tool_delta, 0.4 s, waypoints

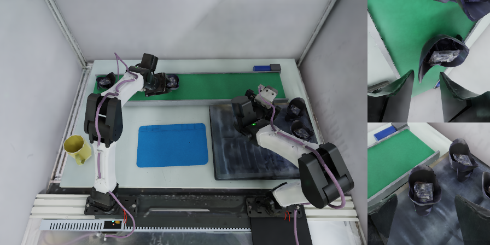R 299 787 521, 65 25 72, 74 -3 -67, 84. L -91 850 685, 22 87 45, -11 -43 89, 37. Camera 950, -2 86 50, 100 2 0

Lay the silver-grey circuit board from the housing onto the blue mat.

R500500500500500500501 L496492513502499503499
